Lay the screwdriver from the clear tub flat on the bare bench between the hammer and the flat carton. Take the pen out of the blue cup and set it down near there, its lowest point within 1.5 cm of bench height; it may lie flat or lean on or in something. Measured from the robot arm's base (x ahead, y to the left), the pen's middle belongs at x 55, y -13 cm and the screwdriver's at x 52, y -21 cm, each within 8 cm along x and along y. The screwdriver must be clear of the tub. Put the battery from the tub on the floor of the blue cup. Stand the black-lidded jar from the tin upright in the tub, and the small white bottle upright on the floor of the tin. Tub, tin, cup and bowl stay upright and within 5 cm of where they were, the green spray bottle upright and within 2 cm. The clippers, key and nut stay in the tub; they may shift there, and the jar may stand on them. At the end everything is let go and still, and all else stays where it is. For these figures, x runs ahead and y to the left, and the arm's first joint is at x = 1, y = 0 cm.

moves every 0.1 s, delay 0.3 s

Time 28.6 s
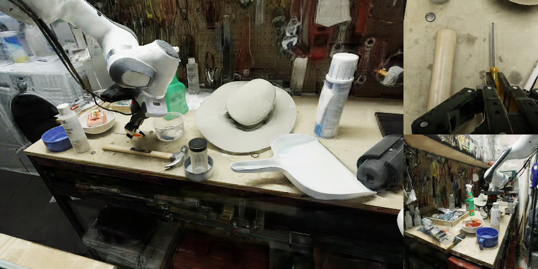C534 R433612413447584514525500597011e399485335

R499506496
R499506496
R499506496
R499505496
R498503497
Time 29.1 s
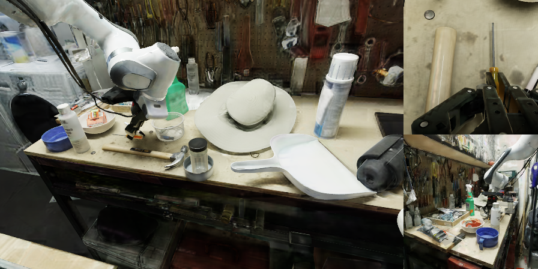C534 R433613413447584514525500597011e399486336

R499500498
R499498499
R500498498
R500498498
R500498498
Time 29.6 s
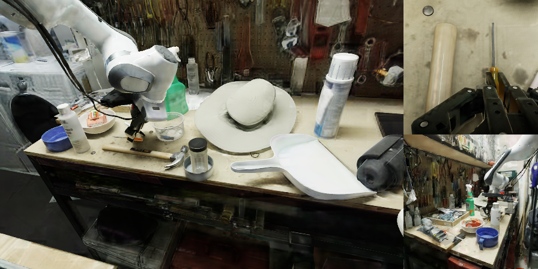C534 R433615412449585514526500597011e399486336

R500498498
R500498499
hold
hold
hold
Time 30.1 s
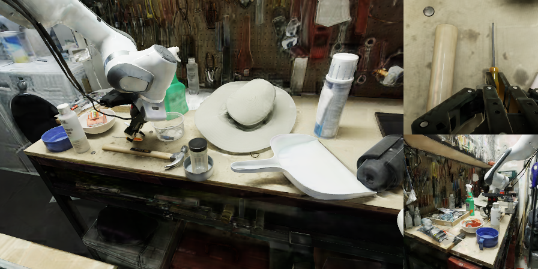C534 R433615412449585514526500597011e399485335

hold
hold
R501500499500500500514
R501500499500500500514
R500500500500500500514
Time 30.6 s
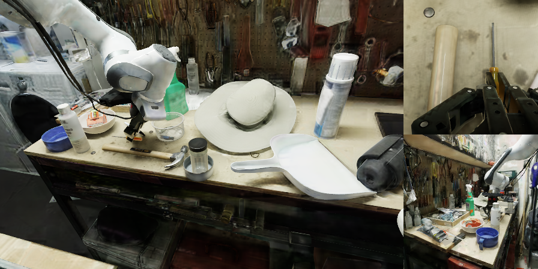C534 R433614412449585514527500596011e399485335

R500500500
hold
hold
hold
hold
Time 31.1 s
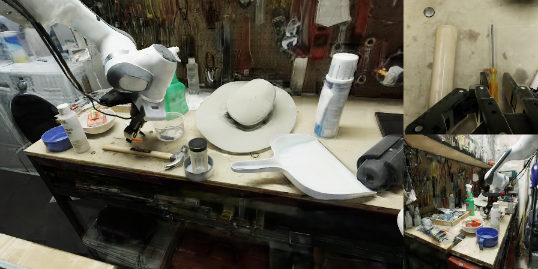C534 R433614412449585514527500596025e398485335

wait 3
R501488499
R501475498
R507458490498499498500
R511444481496499497500
R518450470494499496500
R522461463492500495500
R525474459492500494500
R525487458491500494490
R525495457491500494490
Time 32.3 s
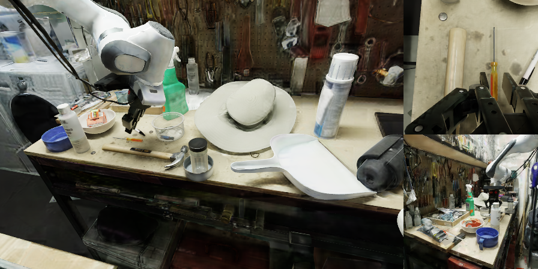C534 R437601407453588511526502597025e393480330

R524498457490499494493
R516499470493499497500
R521498476490499494500
R528498480487499491500
R525497486489499492500
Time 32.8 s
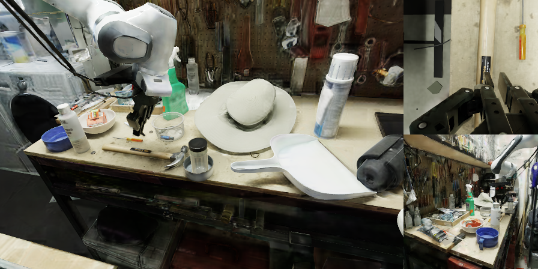C534 R448597392463593501527509596015e389477326

R526497508489498491500
R526498527488498490500
R524500533489498491500
R520503543489498493500
R518505546490498495500
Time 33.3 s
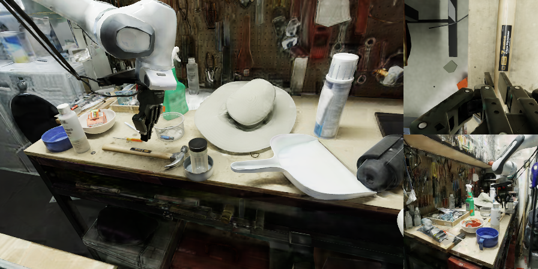C534 R457596385474596488527519594015e390477327

R519506549489498495500
R516506539492499497500
R515506537492499497500
R514505533492499498500
R514504531492499498500
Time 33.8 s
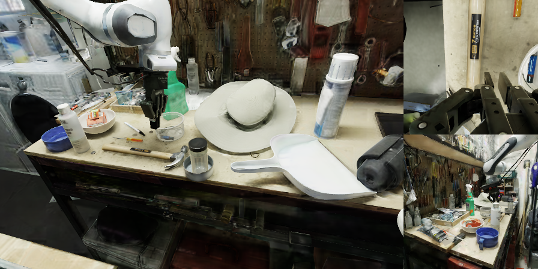C534 R461595397486597478527525593015e393481334

R512504530493499498500
R511505527494499499500
R509506523494499499500
R508506519495499499500
R507506517495499500500
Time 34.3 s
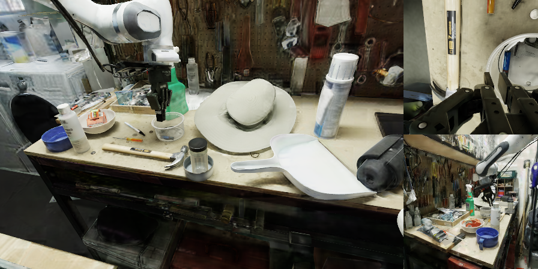C534 R464595409491595471528530591015e397488343

R506505515495499500500
R506505515495499500500
R506505515496499500500
R505505512496499500500
R504505509497500500500
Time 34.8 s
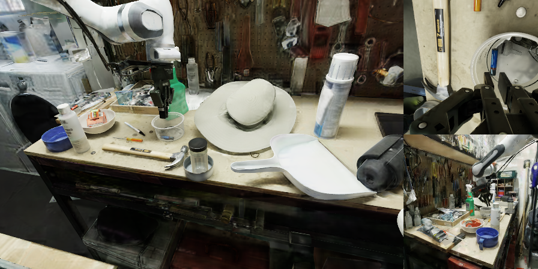C534 R466596414494595468528532590015e398492347

R503504507497500501500
R502504505497500501500
R502504505497499501500
R501504505497499501500
R501504505
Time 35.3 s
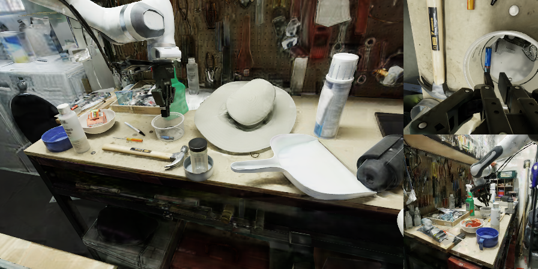C534 R467596417495594467528533590015e399494349

R502502505
R502500503
R502498501
R501498500
R500498499
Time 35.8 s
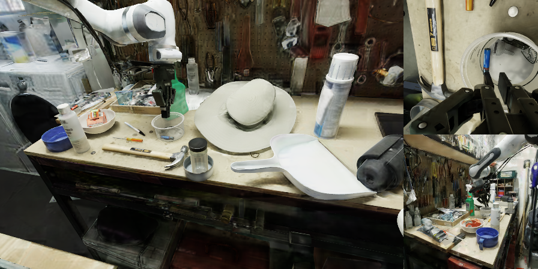C534 R467597417494593465528535589015e399496351

hold
R499500499
R499500499
R499500499
R499500499
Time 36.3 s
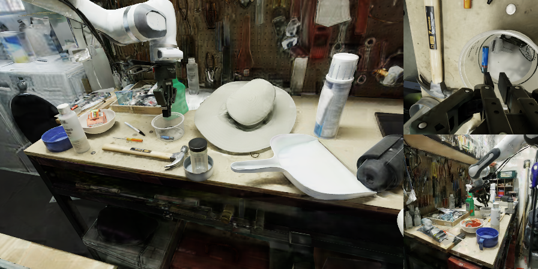C534 R467597418495593464528535589015e400497352

R498500499
R498500499
R499500499
R498509495
R497518491
R497527488
R497532488
R498527491
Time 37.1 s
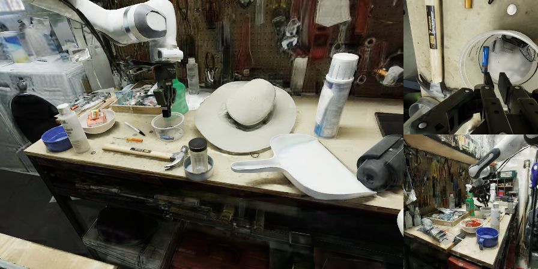C534 R467598418494593464527536589015e400497352

R499524492
R499521494
R500519494
R500516495
R500515497
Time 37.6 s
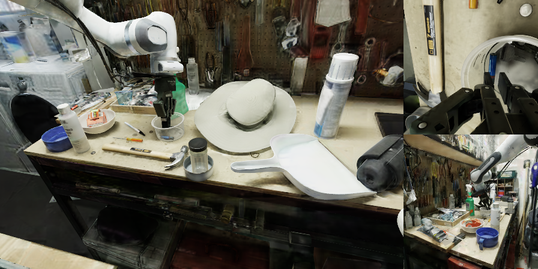C534 R466606413493593463527537589015e400497352

R500513498
R500513499
R501511499
R501512500
R501513501
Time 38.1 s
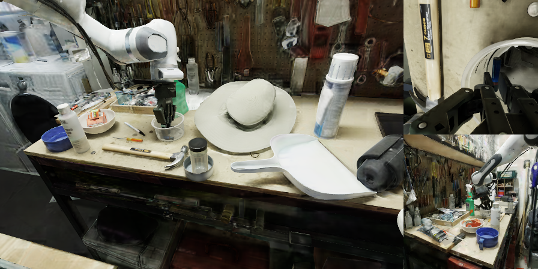C534 R466610411493593463527537589015e400497352

R501511502
R502509502
R502507502
R502506502
R502506502
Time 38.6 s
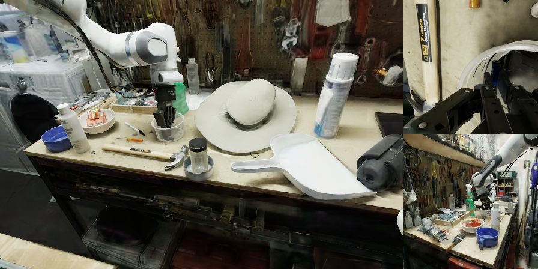C534 R465613410493593463527537589015e401497352

R502506502
R501505502
R501503501
R500502501
hold
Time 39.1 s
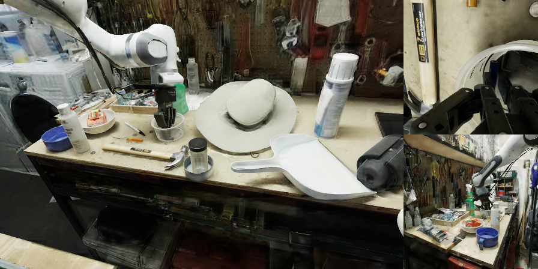C534 R466614411494593464527536589015e401498352

hold
hold
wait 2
R499501500500501500485
R499501500500501500485
R499501499500501500488
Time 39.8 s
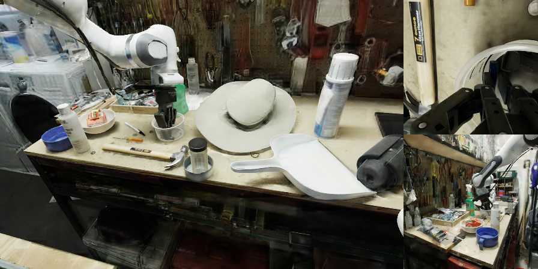C534 R466614411494593465527535590015e401498352

R499501499499500501491
R499501499499500501491
R499501499499500501491
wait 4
R500489503
R500478507
R502461514
R505446521
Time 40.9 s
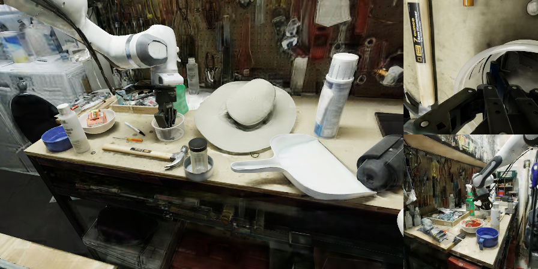C534 R466614411494594465528535589010e401498352

R506441523
R505443522
R503458516
R502471510
R501481506
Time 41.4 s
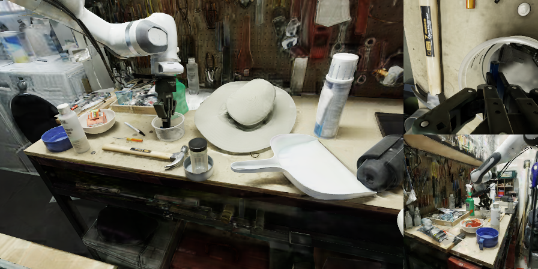C534 R466605414493593463528537589010e400498352

R501485504
R501485504
R501485504
R501487504
R501490503
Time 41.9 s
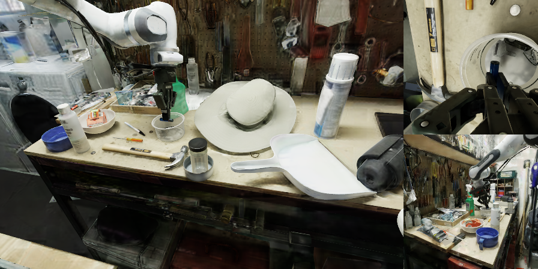C534 R467599417493593464529537588009e400497352

R501494501
R500497499
R500499498
R500500498
hold
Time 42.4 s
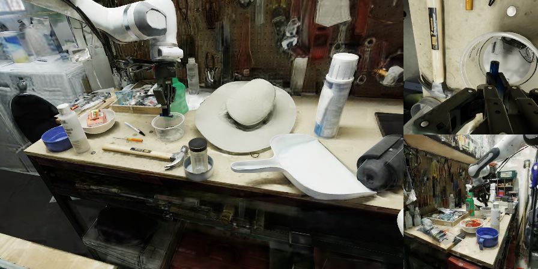C534 R467596418494593464528536589009e399497353

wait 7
R488496499503500499491
R478491500505499498491
R466486501507498497491
R457483501509497497491
R456484500509497496491
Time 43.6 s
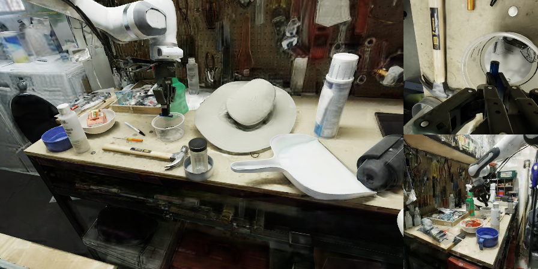C534 R466595418493593465527536589009e398496352

R453486499509498496491
R452489499508499496491
R450491500508499496491
R449494502508498496491
R449496503508498497491
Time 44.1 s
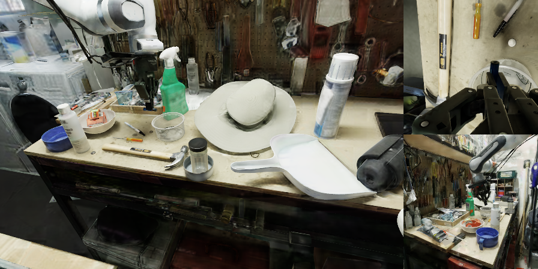C534 R452589419496596472523528593009e389485345

R450497503507498497491
R451497503507498497491
R451498505507498497491
R451498506507498497491
R451498506507499497491
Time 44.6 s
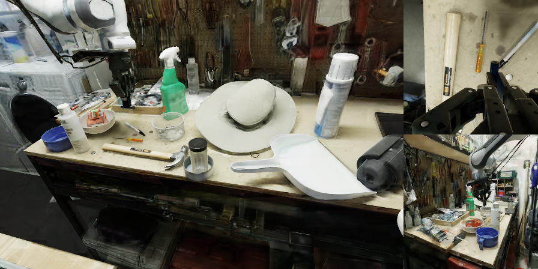C534 R435587420498598478519522596009e380478337

R451498506507499497491
R452498507507498497491
R452498507507498497491
R452498507507498497491
R452498507507498497491
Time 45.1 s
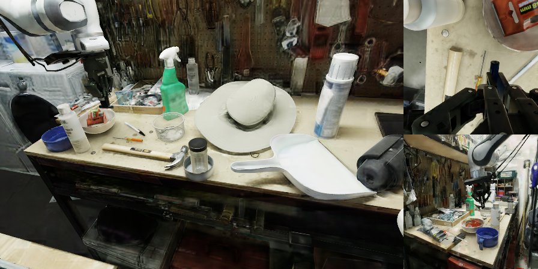C534 R417586421500599483514516598009e372473330

R452500504507497497491
R452503502507496498491
R453505499507496498491
R456510494507494498491
R459514489507493498491
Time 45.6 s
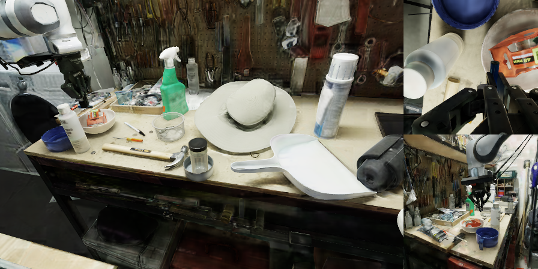C534 R396586422502599489507511599009e365470324

R461518485507492498491
R465524484507492499491
R470529484506492499491
R475530486506492499491
R484532491505494499491
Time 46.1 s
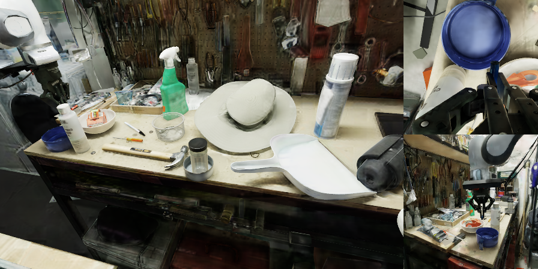C534 R380591418504600494497506600009e360469318

R490531496504495499491
R495528501503497499491
R498526505503497499491
R499521508503497499491
R499519509502498499491
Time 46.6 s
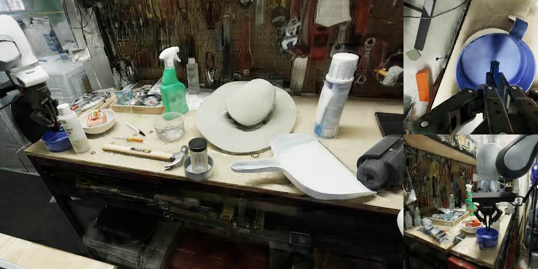C534 R372602411504600498491502600009e359469316

R500517510
R501515510
R501515510
R502514510
R502514510
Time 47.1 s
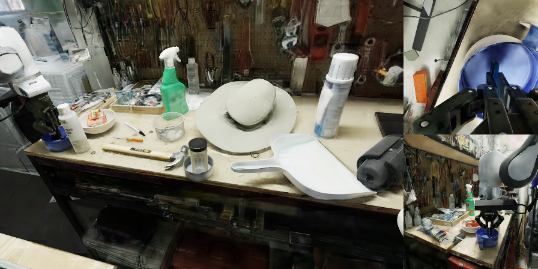C534 R371609410504600498488502599009e360469319

R503513510
R503510510
R503507510503501499491
R503505510503501499491
R503504510503501499491
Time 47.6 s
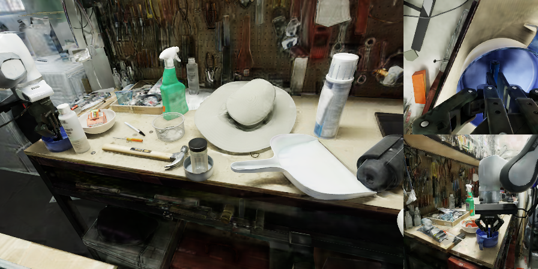C534 R371612410504600498487502599009e361470322

R502504508
R500503506
R499502504
R499500503
R499499503
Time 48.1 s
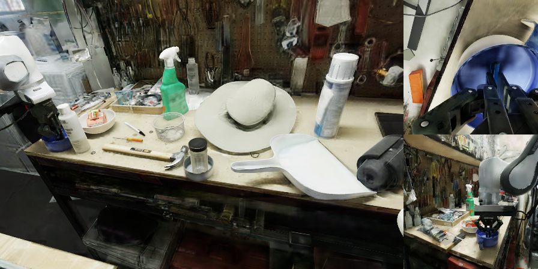C534 R372613412505600501488500599009e362470324

R500498503
R500498502
hold
hold
hold
